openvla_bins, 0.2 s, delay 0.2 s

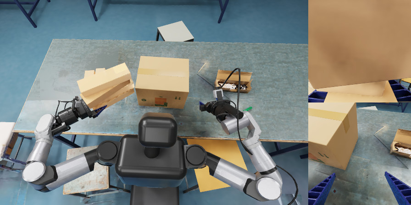R 324 -12 992, -17 -41 90, 98 -19 10, 103. L -295 -8 955, 83 -46 30, 55 74 -39, 74. Camera 1143, -1 -46 -89

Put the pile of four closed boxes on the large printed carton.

128 128 128 128 128 128 255 140 120 127 128 129 129 82
